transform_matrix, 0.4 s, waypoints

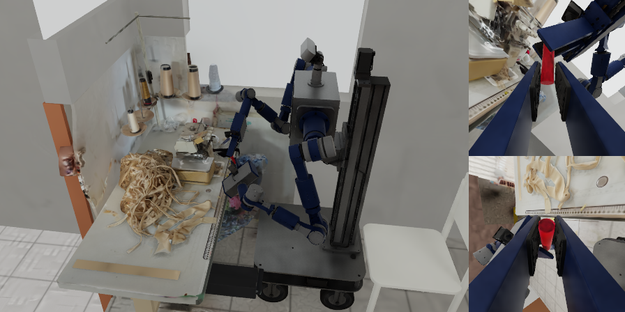R 346 108 198, 20 75 -63, 1 -65 -76, 13. L 319 138 177, 29 -96 -3, -72 -24 65, 14. Camera 113 1616 1232, 12 -82 -56, -99 -14 0
right matrix: 0.979 0.012 0.202 0.346 -0.147 -0.646 0.749 0.108 0.139 -0.764 -0.630 0.198; gripper: 0.013
left matrix: 0.633 -0.719 0.288 0.319 0.165 -0.239 -0.957 0.138 0.757 0.653 -0.033 0.177; gripper: 0.014

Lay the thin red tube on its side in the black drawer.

right matrix: 0.979 0.008 0.203 0.346 -0.150 -0.645 0.749 0.108 0.137 -0.764 -0.630 0.198; gripper: 0.053
left matrix: 0.641 -0.711 0.288 0.319 0.165 -0.239 -0.957 0.138 0.749 0.661 -0.035 0.178; gripper: 0.000
